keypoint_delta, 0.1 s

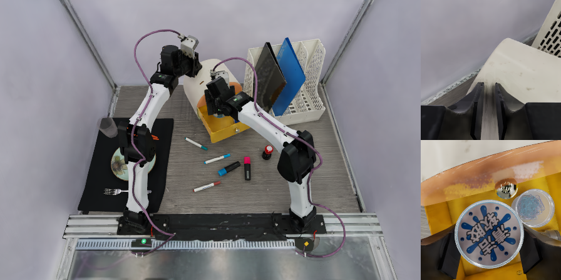R 15 770 603, -14 66 74, 98 -1 19, 65. L -73 695 774, 55 26 79, 82 -1 -57, 15. Camera 963, -3 87 50, 100 3 0

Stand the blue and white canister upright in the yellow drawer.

R493538508539498508460499493 L500500500496500502503500497
